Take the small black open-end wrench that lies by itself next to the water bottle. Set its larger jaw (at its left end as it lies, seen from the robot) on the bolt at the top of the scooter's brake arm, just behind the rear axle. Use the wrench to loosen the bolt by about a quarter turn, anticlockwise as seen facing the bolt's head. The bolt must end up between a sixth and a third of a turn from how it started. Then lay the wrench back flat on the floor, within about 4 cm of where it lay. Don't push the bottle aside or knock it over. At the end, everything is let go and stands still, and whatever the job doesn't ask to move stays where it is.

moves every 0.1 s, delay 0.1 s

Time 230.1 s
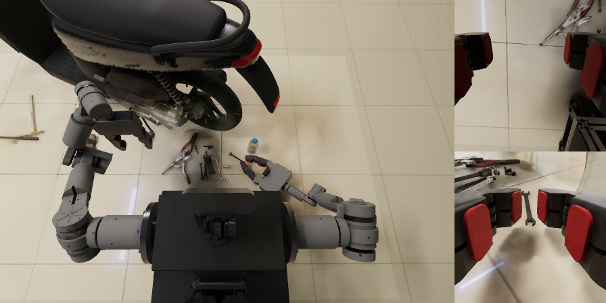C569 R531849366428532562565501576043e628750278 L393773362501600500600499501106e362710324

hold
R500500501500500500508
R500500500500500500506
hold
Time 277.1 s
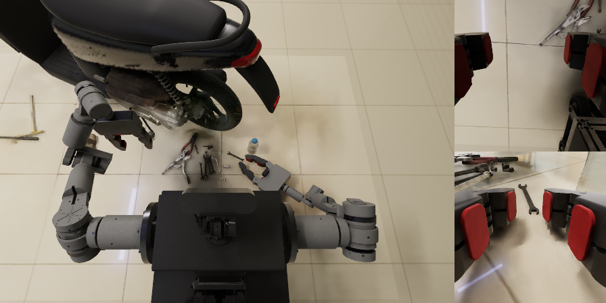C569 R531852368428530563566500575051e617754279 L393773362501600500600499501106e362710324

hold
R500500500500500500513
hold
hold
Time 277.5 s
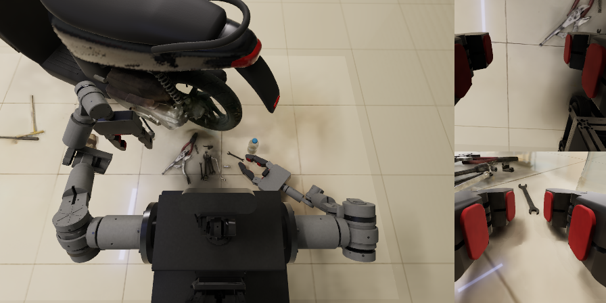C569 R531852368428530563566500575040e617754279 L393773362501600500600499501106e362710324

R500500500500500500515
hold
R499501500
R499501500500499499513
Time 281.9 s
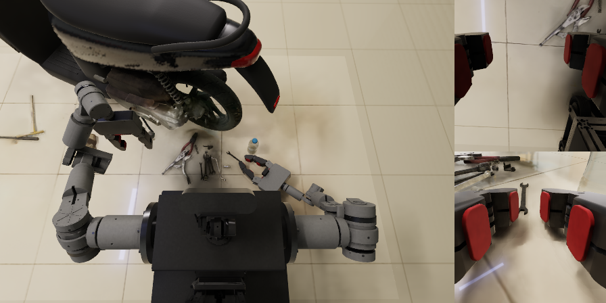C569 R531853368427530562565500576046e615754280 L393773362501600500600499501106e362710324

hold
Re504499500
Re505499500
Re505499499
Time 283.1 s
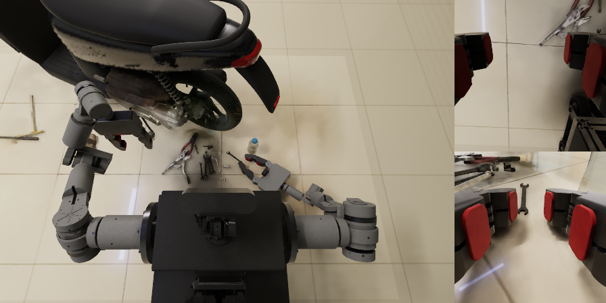C569 R530853368427530562565500576047e614754280 L393773362501600500600499501106e362710324

R500500500500500499505e504499498
Re504499498
R501502499
R499500500500500500509
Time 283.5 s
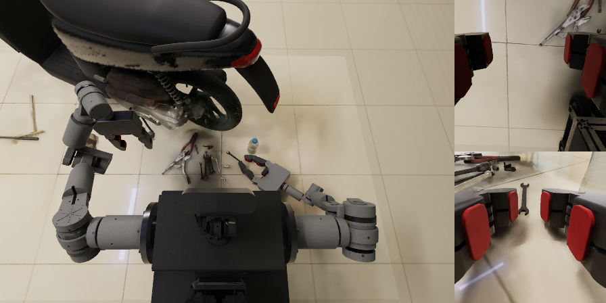C569 R530853368428531562565500576047e616754280 L393773362501600500600499501106e362710324

hold
R499500500500500500507
hold
R500500500501500500506
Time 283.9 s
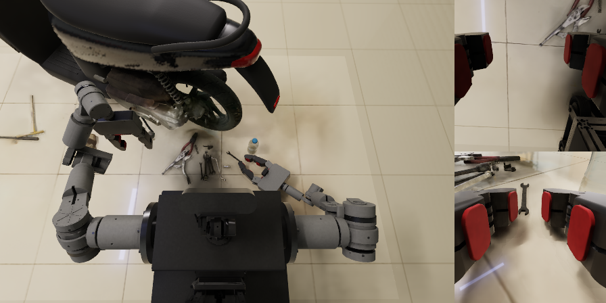C569 R530853368427531562565501576046e615754280 L393773362501600500600499501106e362710324

hold
Re504499501
Re506498501
R500500501500500500505e506499500
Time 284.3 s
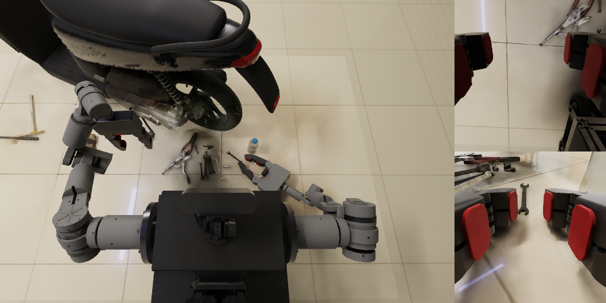C569 R530853368427530562565500576049e614754280 L393773362501600500600499501106e362710324

Re506499499
R500500500500500500505e507499498
Re508499497
Re508499497
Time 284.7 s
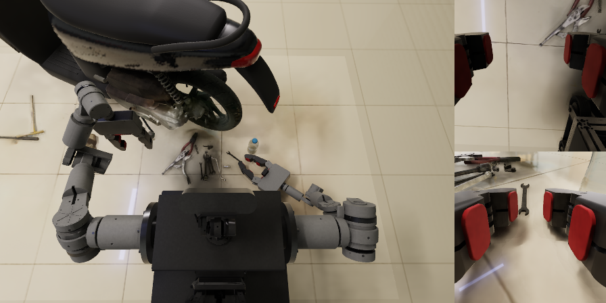C569 R530853368427530562565500576047e614754281 L393773362501600500600499501106e362710324

R499500500500500499506e508499497
Re508499497
R500501499500500499507
hold
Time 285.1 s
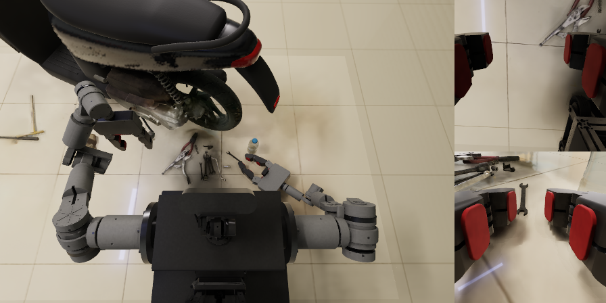C569 R530853368428531562565500576047e615754280 L393773362501600500600499501106e362710324

hold
hold
hold
hold
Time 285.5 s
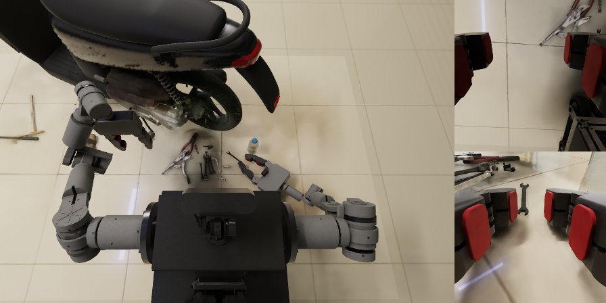C569 R530853368428531562565500576050e616754280 L393773362501600500600499501106e362710324

hold
hold
hold
hold
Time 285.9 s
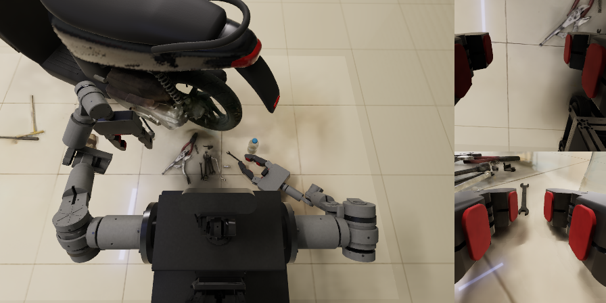C569 R530853368428531562565500576048e616754280 L393773362501600500600499501106e362710324

R500500501500500500505
hold
hold
R500500500500500500506
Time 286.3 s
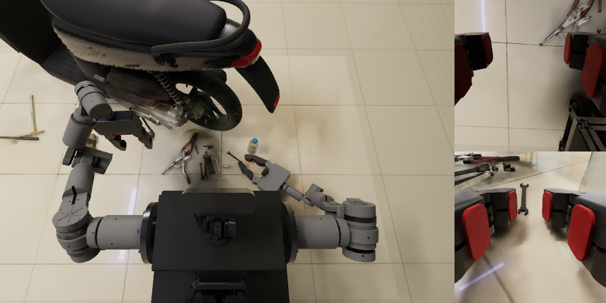C569 R530853368428531562565500576048e615754280 L393773362501600500600499501106e362710324

hold
R499500500500500500506
hold
hold
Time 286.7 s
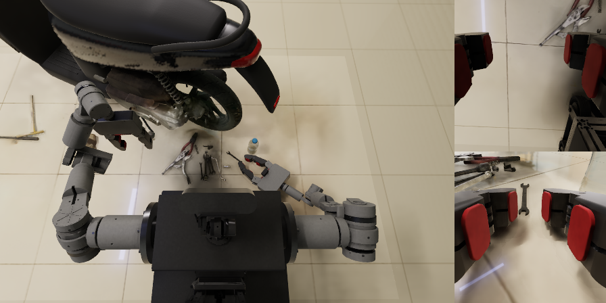C569 R530853368428530562565501576047e615754280 L393773362501600500600499501106e362710324

hold
hold
R500497500
R500494501
R500495501
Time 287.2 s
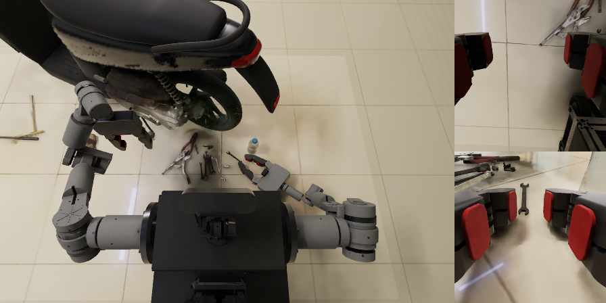C569 R530853368428531562565500576051e617753280 L393773362501600500600499501106e362710324

R498496501
R496496501499501500506
R496496502499501500506
R498497502
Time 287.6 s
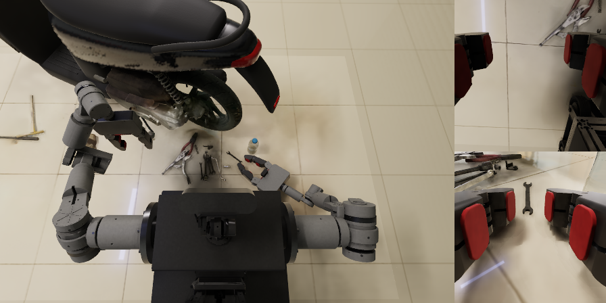C569 R529852366428532561565501576042e621752280 L393773362501600500600499501106e362710324

R498498502500500500515
R497497502
R497498502
R496498502500500500506
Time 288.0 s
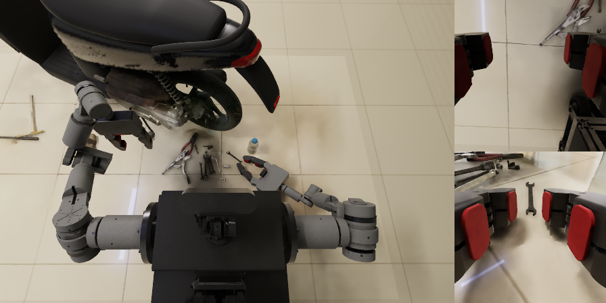C569 R528853366428533561565500576050e622752279 L393773362501600500600499501106e362710324

R496497502
R498497502500501500514
R499498502
R499500502
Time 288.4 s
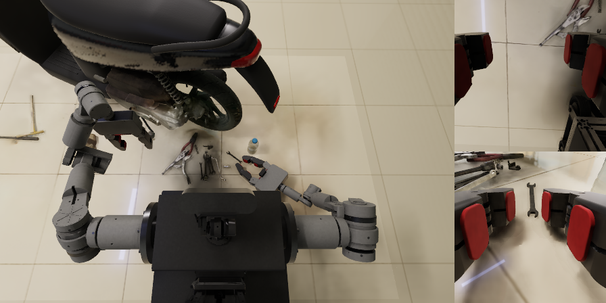C569 R527852366428533561565501576042e622752280 L393773362501600500600499501106e362710324

R500500503501500501515
R499499502
R498498501500500501510
R499500501
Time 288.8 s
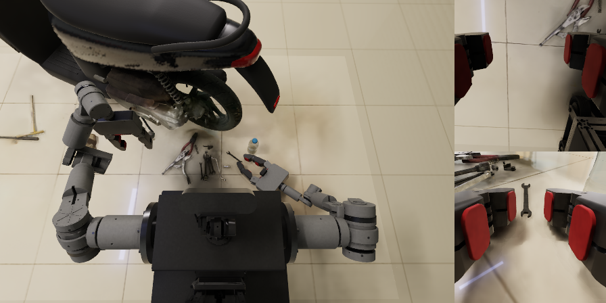C569 R528853368429532562566501575047e620753280 L393773362501600500600499501106e362710324

R500500502500500500506
R500499502
hold
hold
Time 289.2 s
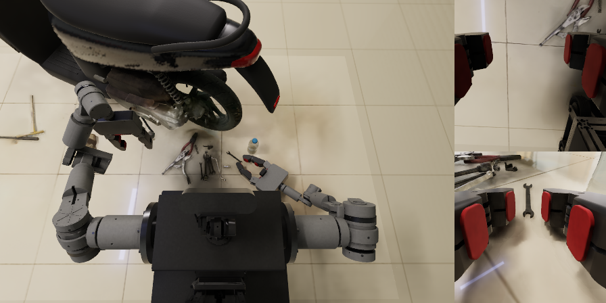C569 R528853368428532562566501575049e620753280 L393773362501600500600499501106e362710324

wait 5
R499497502
R499494502
R499495503
R498496504501501501500
R498496504502501501500
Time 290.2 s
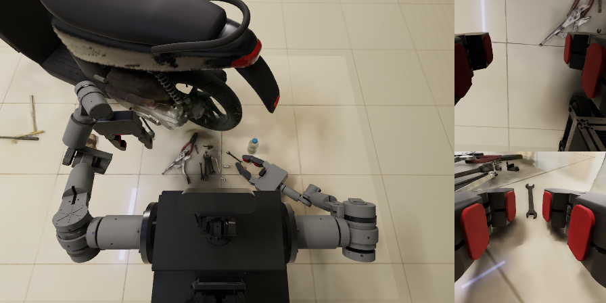C569 R527852367428533562566501576051e621752280 L393773362501600500600499501106e362710324

R498497504
R498498502
R499499502500501501513
R499499502
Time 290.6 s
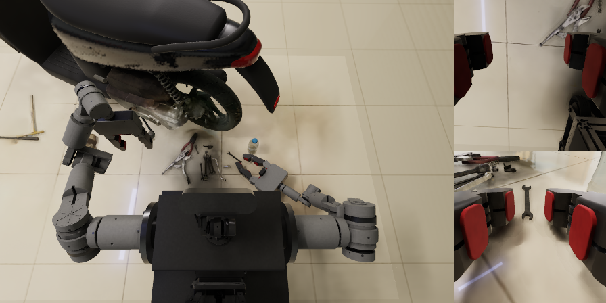C569 R527852369429532563566500575051e619753279 L393773362501600500600499501106e362710324

R499500501
R500500501501500500512
R499499501
R498498501500500501511
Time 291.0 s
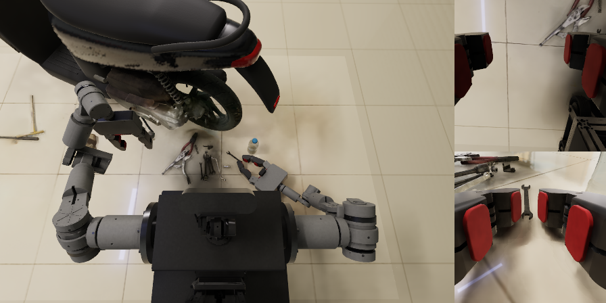C569 R527853369429531564567500574042e616754279 L393773362501600500600499501106e362710324

hold
R499499501500500500507
hold
hold
